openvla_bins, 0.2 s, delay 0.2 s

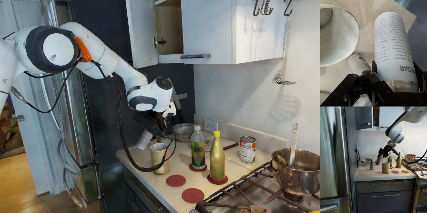R -52 126 1055, -19 63 75, -79 -55 26, 53. Camera 565, -9 -97 -25

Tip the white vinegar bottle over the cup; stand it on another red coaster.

122 134 122 125 124 155 34
